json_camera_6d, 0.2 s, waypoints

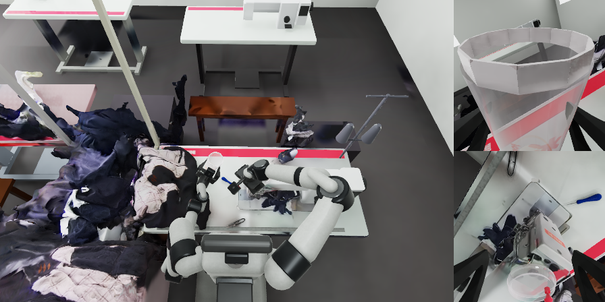R 100 157 1154, 2 52 85, -62 -66 42, 84. L -73 67 1303, 39 -78 48, 87 49 10, 72. Camera 1349, 0 -52 -85
{"right": {"position": [0.100, 0.157, 1.154], "rotation": [-0.781, 0.540, -0.314, -0.625, -0.659, 0.419], "gripper": 0.084}, "left": {"position": [-0.073, 0.067, 1.303], "rotation": [0.312, -0.383, -0.869, 0.868, 0.487, 0.097], "gripper": 0.072}}

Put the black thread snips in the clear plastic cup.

{"right": {"position": [0.092, 0.159, 1.150], "rotation": [-0.780, 0.537, -0.320, -0.625, -0.661, 0.414], "gripper": 0.079}, "left": {"position": [-0.086, 0.064, 1.300], "rotation": [0.391, -0.298, -0.871, 0.815, 0.552, 0.176], "gripper": 0.068}}
